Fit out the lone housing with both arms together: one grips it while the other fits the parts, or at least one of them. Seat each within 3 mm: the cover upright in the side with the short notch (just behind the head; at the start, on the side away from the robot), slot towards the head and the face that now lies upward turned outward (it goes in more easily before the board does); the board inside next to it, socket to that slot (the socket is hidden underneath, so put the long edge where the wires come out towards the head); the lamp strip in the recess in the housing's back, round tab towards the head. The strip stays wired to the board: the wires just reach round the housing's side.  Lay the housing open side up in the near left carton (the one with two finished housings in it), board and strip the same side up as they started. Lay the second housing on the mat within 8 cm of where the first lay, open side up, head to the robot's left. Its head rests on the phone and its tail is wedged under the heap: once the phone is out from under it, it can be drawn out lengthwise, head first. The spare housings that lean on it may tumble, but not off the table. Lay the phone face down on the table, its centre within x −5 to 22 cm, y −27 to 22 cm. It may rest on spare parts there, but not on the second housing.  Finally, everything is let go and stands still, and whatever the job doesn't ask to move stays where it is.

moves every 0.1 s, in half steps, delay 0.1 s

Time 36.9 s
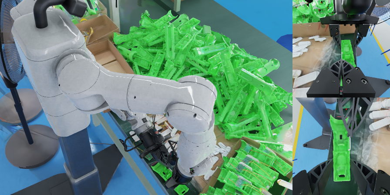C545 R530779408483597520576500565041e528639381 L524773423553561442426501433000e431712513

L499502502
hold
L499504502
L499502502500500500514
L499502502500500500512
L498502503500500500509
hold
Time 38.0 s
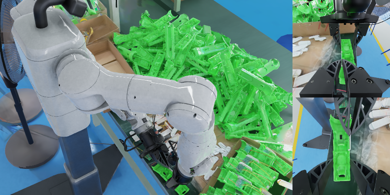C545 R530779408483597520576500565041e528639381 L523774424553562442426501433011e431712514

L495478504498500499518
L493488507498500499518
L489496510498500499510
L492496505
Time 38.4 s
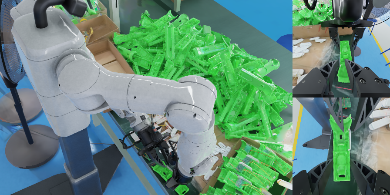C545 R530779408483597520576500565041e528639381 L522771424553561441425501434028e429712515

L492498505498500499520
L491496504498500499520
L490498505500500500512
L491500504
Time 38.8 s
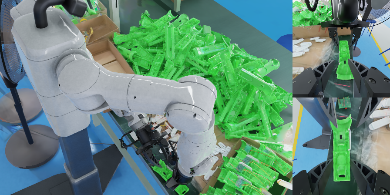C545 R530779408483597520576500565041e528639381 L520770425553560440425501434047e428712517

L491500504498500499500
L491500504
L493502503
L494500501500500500520
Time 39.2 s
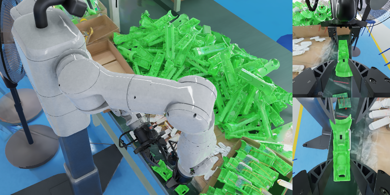C545 R530779408483597520576500565041e528639381 L518770425553560440425500434048e426712518

L493498503498500499520
L492498505498500499511
L492500505
L492500502
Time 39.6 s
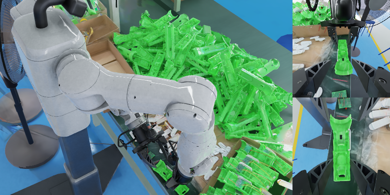C545 R530779408483597520576500565041e528639381 L517770426553559439425500434067e425712519

L493500500
L493500503
L493498503498500499500
L495498504
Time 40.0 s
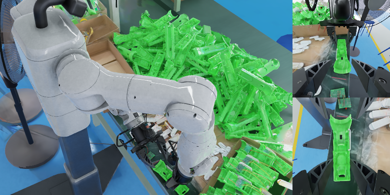C545 R530779408483597520576500565041e528639381 L515770426553559439425500434067e424712520

hold
hold
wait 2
L501506498
L502510497
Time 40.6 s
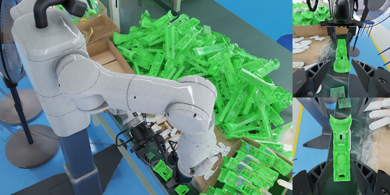C545 R530779408483597520576500565041e528639381 L515770427554558439425500434067e423712520

L500514496
L501508494500502500500
L501508494
L505508496
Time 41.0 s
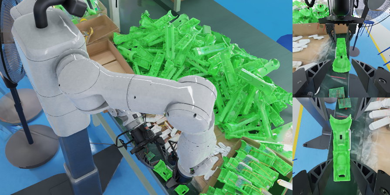C545 R530779408483597520576500565041e528639381 L515772426553558439424500434067e423712519

L504506498
L501506498
L502506497
L502506497
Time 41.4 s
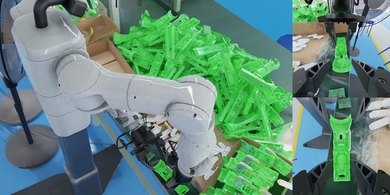C545 R530779408483597520576500565041e528639381 L515773426553558439424500435067e424712519

L502506497
L500508496
L500508496
L500508496
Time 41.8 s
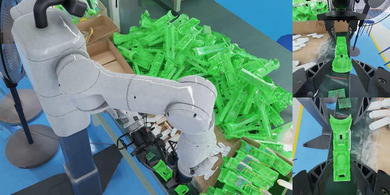C545 R530779408483597520576500565041e528639381 L515775426553558439424500435067e424713518

L501508498
L501506498
L501504498
hold
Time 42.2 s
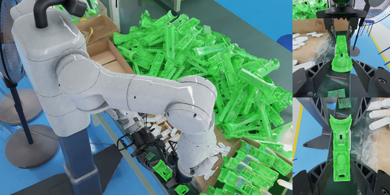C545 R530779408483597520576500565041e528639381 L515776426553558439424500435067e424713518

hold
hold
L500500496498500499460
L499500497498500499460
